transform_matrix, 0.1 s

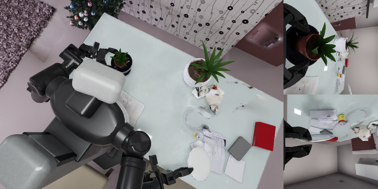R 47 -543 231, 73 -63 -26, 20 -17 97, 14. L 353 174 142, 40 -82 -41, -90 -44 1, 92. Camera 52 -214 1199, 18 13 -97, 58 -82 0
right matrix: 0.654 0.196 0.731 0.047 0.757 -0.169 -0.632 -0.543 -0.001 0.966 -0.259 0.231; gripper: 0.014
left matrix: 0.185 -0.898 0.399 0.353 -0.363 -0.439 -0.822 0.174 0.913 0.007 -0.408 0.142; gripper: 0.092

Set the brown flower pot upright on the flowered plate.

right matrix: 0.659 0.200 0.725 0.056 0.752 -0.178 -0.635 -0.545 0.002 0.963 -0.268 0.242; gripper: 0.000
left matrix: 0.185 -0.897 0.402 0.356 -0.361 -0.442 -0.821 0.171 0.914 0.007 -0.406 0.141
